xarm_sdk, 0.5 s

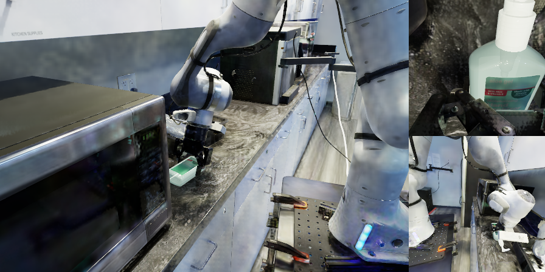R 508 -114 11, 11 32 -94, -95 31 -1, 76. Camera 218 629 493, 27 -87 -40, -95 -30 0
arm.set_servo_cartesian([508.4, -114.3, 11.0, -179.4, 19.9, -107.9])
arm.set_gripper_position(735)

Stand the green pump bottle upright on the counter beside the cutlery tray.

arm.set_servo_cartesian([503.2, -117.6, 49.7, -177.3, 12.4, -104.5])
arm.set_gripper_position(349)
